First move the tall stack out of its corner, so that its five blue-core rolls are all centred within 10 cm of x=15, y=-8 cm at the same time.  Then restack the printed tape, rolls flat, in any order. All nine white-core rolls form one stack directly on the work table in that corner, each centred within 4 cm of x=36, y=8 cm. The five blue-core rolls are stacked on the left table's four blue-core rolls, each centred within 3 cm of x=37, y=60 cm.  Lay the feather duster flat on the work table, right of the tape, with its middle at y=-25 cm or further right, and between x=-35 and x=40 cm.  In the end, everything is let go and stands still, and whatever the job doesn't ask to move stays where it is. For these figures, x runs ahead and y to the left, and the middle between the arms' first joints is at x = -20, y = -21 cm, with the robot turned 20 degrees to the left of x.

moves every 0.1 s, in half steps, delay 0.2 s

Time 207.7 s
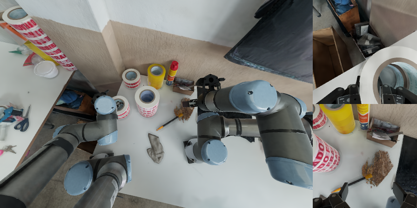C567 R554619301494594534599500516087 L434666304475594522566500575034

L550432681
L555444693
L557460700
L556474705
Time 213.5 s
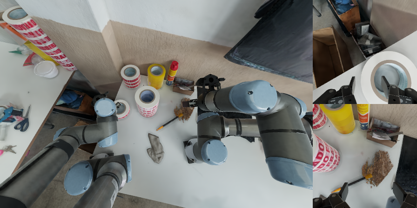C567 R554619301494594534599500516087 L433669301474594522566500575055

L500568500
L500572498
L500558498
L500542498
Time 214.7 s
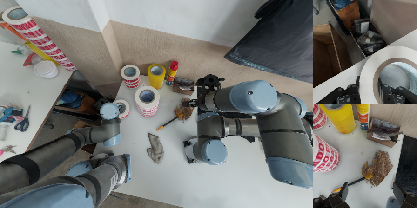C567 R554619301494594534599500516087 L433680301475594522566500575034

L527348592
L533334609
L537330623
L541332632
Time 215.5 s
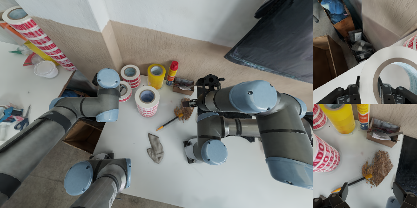C567 R554619301494594534599500516087 L440648324474594522566500575034

L548484698
L544504699
L533518671
L524526640
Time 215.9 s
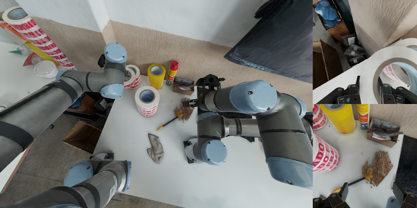C567 R554619301494594534599500516087 L446641346474594522566500575034

L516522595
L509516557
L505510532
L502504516
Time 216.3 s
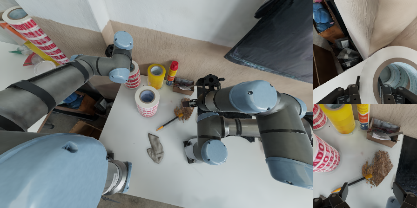C567 R554619301494594534599500516087 L449643363474594522566501575034

L500502508
L499500504
hold
hold
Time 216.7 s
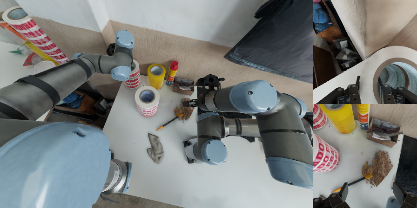C567 R554619301494594534599500516087 L450644366474594522566501575034

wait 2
L500512500
L500524498
L500530498
L501534496
L501528498
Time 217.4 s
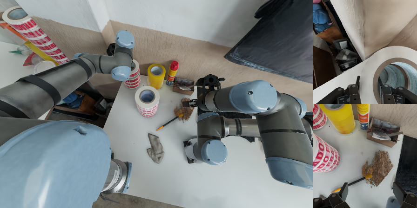C567 R554619301494594534599500516087 L450645367474594522566500575034

L500522498
L500516498500500498520
L500512498500500498520
L500508498500500498520
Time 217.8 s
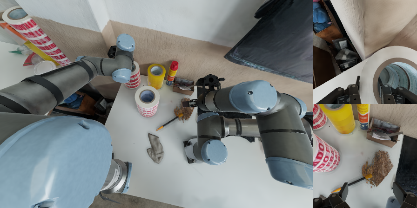C567 R554619301494594534599500516087 L450648367474594522566500575034

L500506498500500500520
L500476498500500500519
L499448496
L495422481
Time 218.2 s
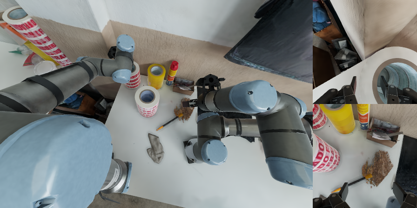C567 R554619301494594534599500516087 L450649367474594523566500575053

L490400467
L460392433
L431392405
L396396395
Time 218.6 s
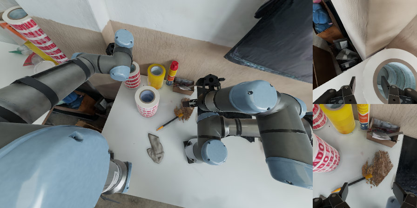C567 R554619301494594534599500516087 L449641365474594523566500575054

L371404394
L345408425
L325410454
L310412485
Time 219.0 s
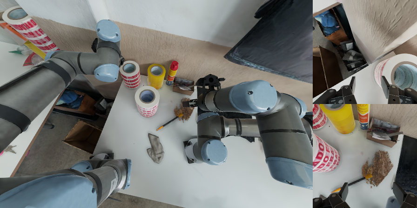C567 R554619301494594534599500516087 L438628354474594523566500575054

L300412507
L296410523
L293410529
L292410534
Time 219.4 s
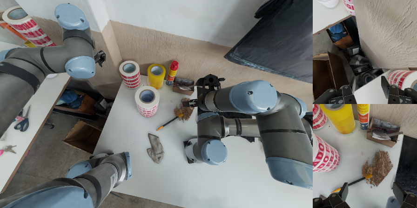C567 R554619301494594534599500516087 L416618351474594522566500575054

L290412534
L291412536
L291412536
L291414536
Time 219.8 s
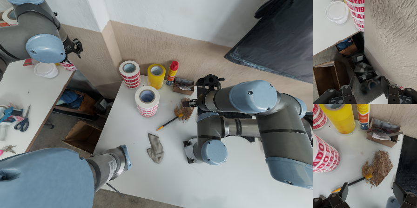C567 R554619301494594534599500516087 L391607355474594523566500575054

L291414538
L291414538
L292414540
L296414549
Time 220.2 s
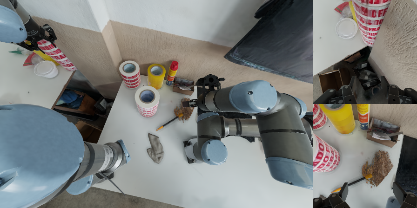C567 R554619301494594534599500516087 L366597360474594523566500575054

L298414559
L311418581
L322422601
L354442624
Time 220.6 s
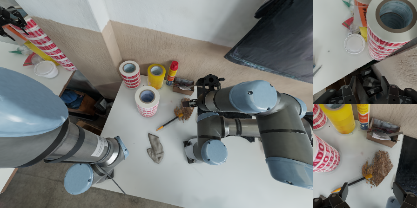C567 R554619301494594534599500516087 L342586366474594523566500575054

L385462642
L424486633
L454502621
L477508585
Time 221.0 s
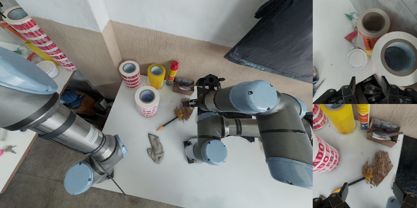C567 R554619301494594534599500516087 L323578381474594523566500575054

L490510554
L497508530
L499506515
L499504506
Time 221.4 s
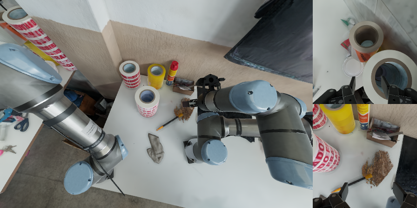C567 R554619301494594534599500516087 L318578392474594523566500575054

hold
hold
hold
hold
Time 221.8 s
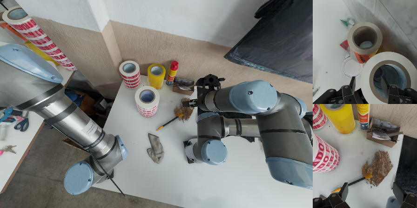C567 R554619301494594534599500516087 L318579394474594523566500575054

hold
L500530498
L500562498
L500578498
L500582498
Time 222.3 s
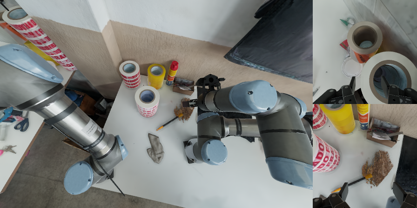C567 R554619301494594534599500516087 L318580394474594522566500575054

L500564498
L500542498
L500520498500500500460
L500502498500500500460
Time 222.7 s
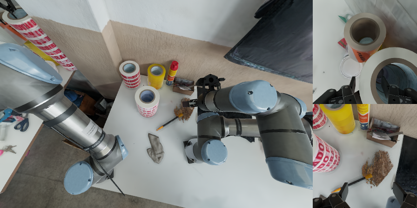C567 R554619301494594534599500516087 L318590394474594522566500575054

L500494498500500500460
L500488498
L492468485500500500460
L487448472500500500464
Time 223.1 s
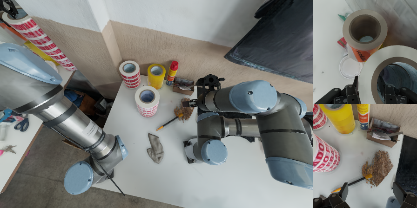C567 R554619301494594534599500516087 L318592394475594522566500575040

L476444434500500500464
L469442400502500500464
L484454360
L504468329
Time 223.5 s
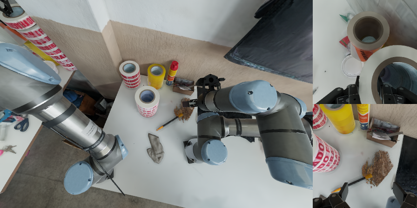C567 R554619301494594534599500516087 L317588390475594522566500575036

L551482328
L593492335
L641512363
L678530389
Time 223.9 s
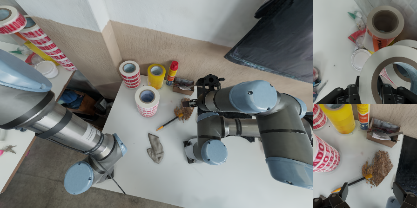C567 R554619301494594534599500516087 L317584372475594522566500575036

L700548415
L714562432
L721570443
L724574448
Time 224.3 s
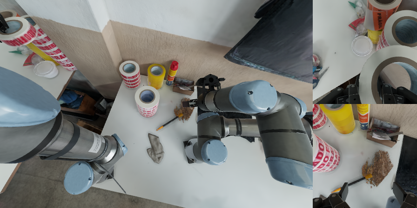C567 R554619301494594534599500516087 L336587358475594522566500575036

L725576452
L725578452
L723578454
L723580454
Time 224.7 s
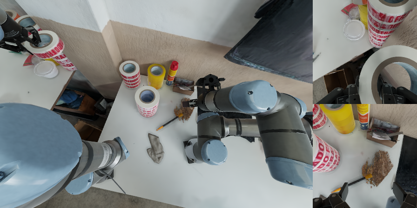C567 R554619301494594534599500516087 L363596351475594522566500575036

L723580454
L723578454
L723578454
L724578456
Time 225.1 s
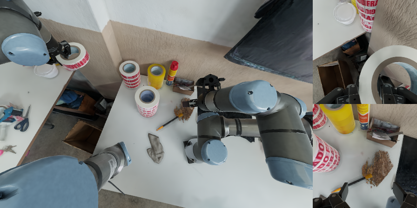C567 R554619301494594534599500516087 L390606346475594522566500575036

L726580472
L725580487
L713580527
L701582560
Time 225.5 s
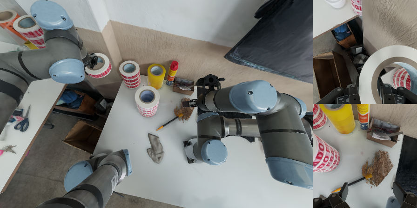C567 R554619301494594534599500516087 L417616342475594522566500575036

L662580606
L627576643
L587566644
L554556637
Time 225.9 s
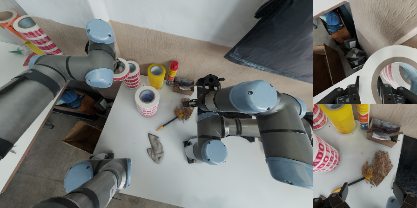C567 R554619301494594534599500516087 L441626347475594522566500575036

L531538600
L517522566
L509510537
L505502519
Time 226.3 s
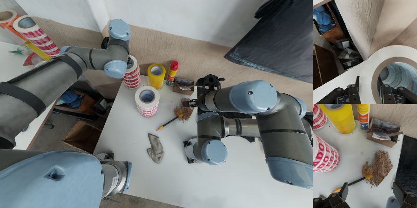C567 R554619301494594534599500516087 L449633363475594522566500575036

L503500512
L502498508
L501498504
L500498502
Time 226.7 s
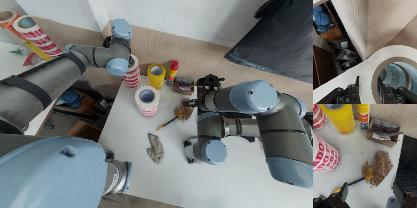C567 R554619301494594534599500516087 L450635366475594522566500575036

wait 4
L500510500
L500522500
L500530500
L500534498
